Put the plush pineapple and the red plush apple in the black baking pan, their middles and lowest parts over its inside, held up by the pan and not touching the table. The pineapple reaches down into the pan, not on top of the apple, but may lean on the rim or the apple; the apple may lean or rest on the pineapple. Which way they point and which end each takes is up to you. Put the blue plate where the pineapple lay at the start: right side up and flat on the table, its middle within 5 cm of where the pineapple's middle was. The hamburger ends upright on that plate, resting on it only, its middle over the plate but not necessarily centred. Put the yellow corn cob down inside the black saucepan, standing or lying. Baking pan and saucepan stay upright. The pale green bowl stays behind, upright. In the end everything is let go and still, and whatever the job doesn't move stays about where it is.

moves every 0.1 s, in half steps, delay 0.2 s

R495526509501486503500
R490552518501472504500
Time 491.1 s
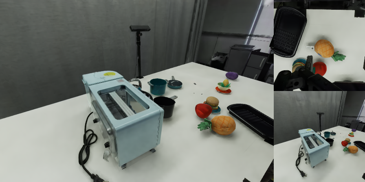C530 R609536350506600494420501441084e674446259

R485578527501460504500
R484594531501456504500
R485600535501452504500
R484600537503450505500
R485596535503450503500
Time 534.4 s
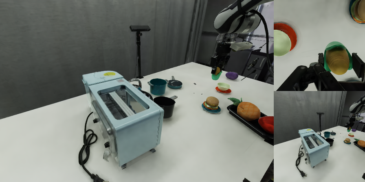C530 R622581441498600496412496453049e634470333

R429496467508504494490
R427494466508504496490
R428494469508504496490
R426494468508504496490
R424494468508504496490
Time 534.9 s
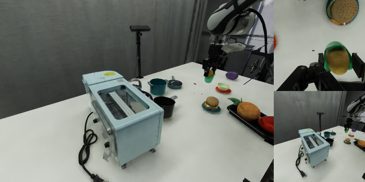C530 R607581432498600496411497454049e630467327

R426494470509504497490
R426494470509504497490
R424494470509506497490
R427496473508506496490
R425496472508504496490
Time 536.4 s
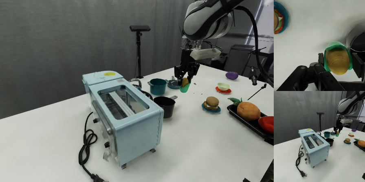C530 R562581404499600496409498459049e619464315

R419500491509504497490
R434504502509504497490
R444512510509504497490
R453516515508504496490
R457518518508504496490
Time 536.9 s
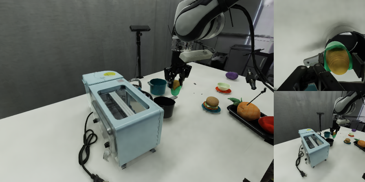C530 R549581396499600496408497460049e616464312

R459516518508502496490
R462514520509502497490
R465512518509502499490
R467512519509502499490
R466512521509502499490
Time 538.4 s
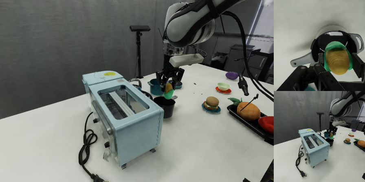C530 R540584394500600498408499462049e611468312

R498500506
R501498503
R504496499
R505496497
R505496497
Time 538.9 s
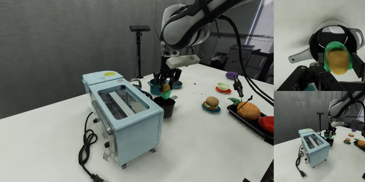C530 R539585396501600500408501462049e610470313

R505496497
R504496495
R504496495
R502498494
R502496494
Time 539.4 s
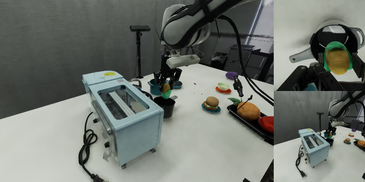C530 R539585396501600500408501462049e610470313

R504496495
R504496495
R506498495
R506500495
R506502495
R506502495
R503502497
hold
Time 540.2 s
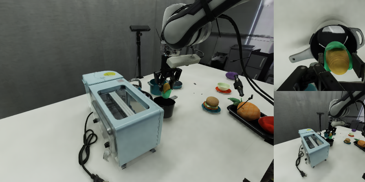C530 R539584396500600500408500462049e610470313

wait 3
R494524505
R489546509
R488572511
R487586515
R484586516
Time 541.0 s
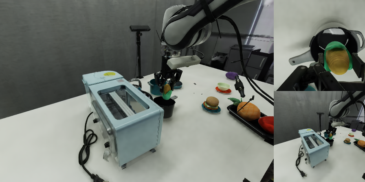C530 R539586395501600499408500462049e610470314

R484568518
R482556517
R480544517503502505490
R480540517503502505490
R480536517503502505490
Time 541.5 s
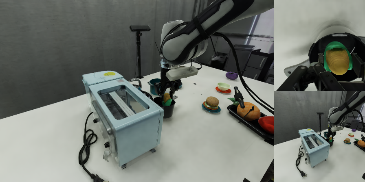C530 R540598394503600499408502461049e607475316

R480536517503502505490
R480536517503502505490
R480536517502502507490
R480536517502502507490
R481530515500502506490
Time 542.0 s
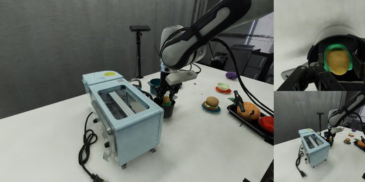C530 R540602394503600499408502461049e606477317

R481524515
R481518515
R480514517
R480514517
R480514517
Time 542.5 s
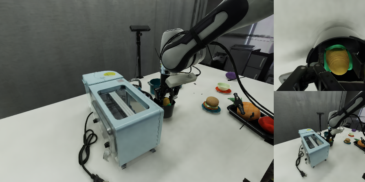C530 R540605394502600499408502461049e605478318

R483514515
R488512513
R493508508
R496502505
hold
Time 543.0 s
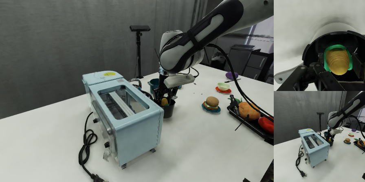C530 R538606396500600499408500462049e604480319

R501494498
R503496497
R505496497
R505496497
R505496497
R505496497
R505496497
R504496495
R504498495
R504498495
R504498495
R504498495
R504498495
R504498495
R504498495
R504498495
R501500496
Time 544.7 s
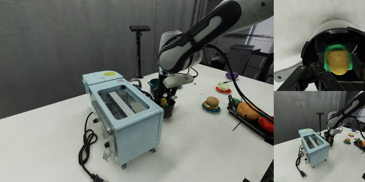C530 R537606397500600500408499462049e604481319

hold
hold
hold
R500500500501500498514
R501500503501500498508
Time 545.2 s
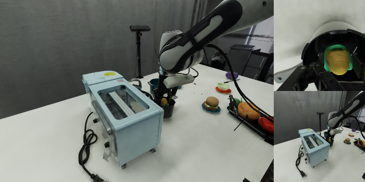C530 R538606396500600499408499462049e604480319

R501500503501500498508
hold
hold
hold
hold
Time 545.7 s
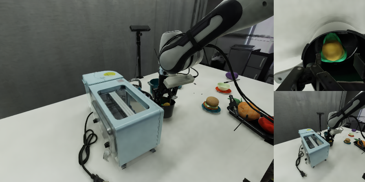C530 R538606396500600499408500462057e604480318

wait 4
R499468502
R499434502
R530416512502512501500
R561410519499522502500
R588434521499528502500
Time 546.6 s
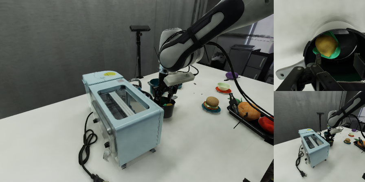C530 R538602397501600500408501461057e605479318

R603460518497528501500
R599480511497526501500
R596494509497524501500
R591496510499524504500
R584498512501524504500
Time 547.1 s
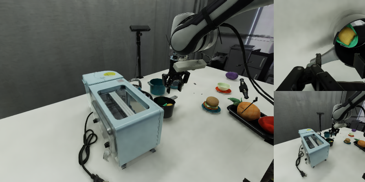C530 R553591403502600500403502475057e612470316

R583498516500524506500
R584498518502526507500
R578500518502524507500
R580500519504526508500
R579500521504526508500
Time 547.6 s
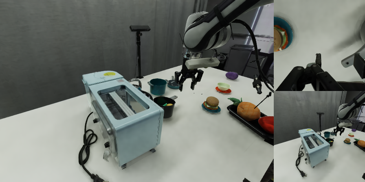C530 R570591407504600498401504488057e617466317

R576500520503526509500
R577500520503526509500
R579502523503526509500
R575502522504524508500
R577504522504526508500
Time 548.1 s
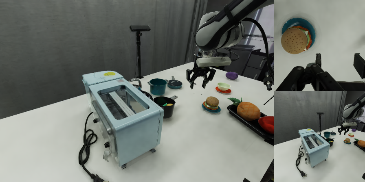C530 R587591412504600498400504503057e622464318

R572504523504524508500
R567504521504524508500
R549504518506518508500
R537508516506516508500
R527510513506514508500
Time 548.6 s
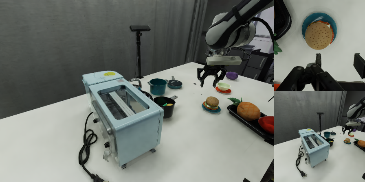C530 R603591416504600497401504516057e626463320

R524512512505514506500
R522512511505512506500
R519512512506512506500
R515512513506510506500
R515514513506510506500
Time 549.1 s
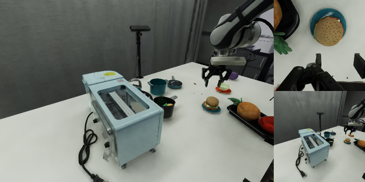C530 R609592418503600497402503522057e628463321

R515514513505510506500
R515514513505510506500
R510512514505508504500
R505512512505506504500
R500512513505506504500
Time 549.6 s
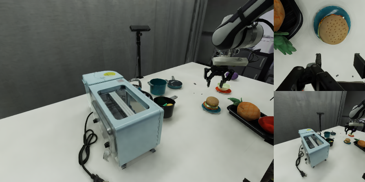C530 R612593418502600497403503525057e629463322

R499512510505504504500
R499512510505504504500
R499512510505504504500
R497512510505504504500
R498508506
R497504503
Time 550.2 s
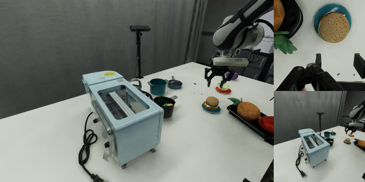C530 R613593419501600499404502527057e629463322

R496500501
R496498501
hold
hold
hold
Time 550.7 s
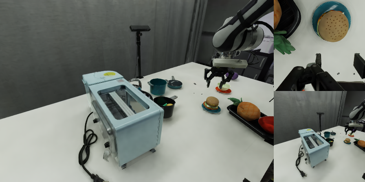C530 R613595420500600500404500528057e629464323

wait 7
R503526509
R509554519
R510560520
R510582522
R506596521
R502598520
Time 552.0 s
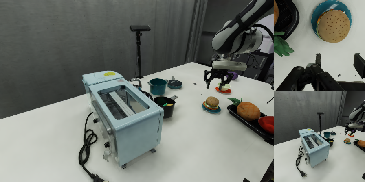C530 R613599420499600500404499529057e629466325

R500598519
R501592517
R501576517
R501562515
R501550515
